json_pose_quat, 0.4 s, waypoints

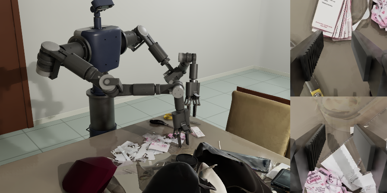R 619 -58 19, 9 12 -99, -57 -81 -15, 36. L 547 171 88, 14 -28 -95, -44 -88 20, 35. Camera 1329 -1481 863, -52 78 -34, 83 56 0
{"right": {"position": [0.619, -0.058, 0.019], "rotation": [0.069, -0.951, 0.300, -0.023], "gripper": 0.036}, "left": {"position": [0.547, 0.171, 0.088], "rotation": [0.125, 0.964, -0.215, 0.099], "gripper": 0.035}}

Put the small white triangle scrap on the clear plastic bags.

{"right": {"position": [0.610, -0.079, 0.031], "rotation": [0.046, -0.961, 0.274, -0.015], "gripper": 0.035}, "left": {"position": [0.548, 0.171, 0.088]}}
